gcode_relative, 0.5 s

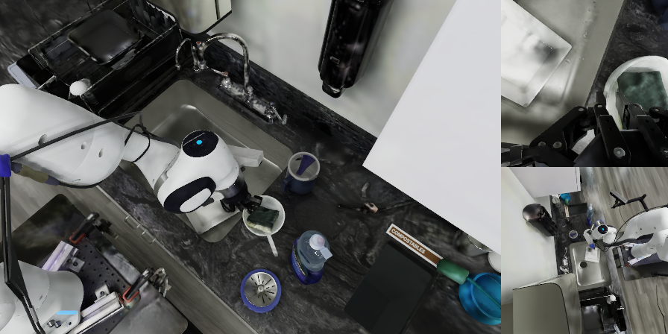R 502 -228 55, 14 -18 -97, 35 -91 22, 22. Camera 261 -477 955, 34 32 -88, 65 -76 -2

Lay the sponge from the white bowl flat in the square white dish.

G91 G1 X-1.4 Y-1.2 Z36.6 A-1.6 B6.5 C-1.0 S61.0
